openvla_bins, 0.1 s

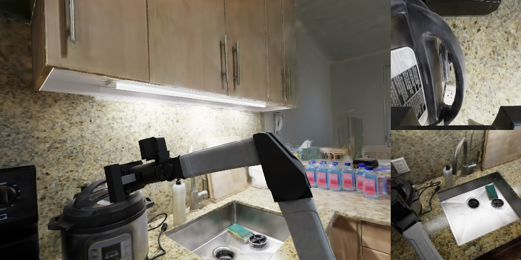R -231 159 636, -84 26 47, -23 -97 12, 37. Camera 576, -4 -100 1

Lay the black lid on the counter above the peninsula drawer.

130 128 121 128 127 128 131
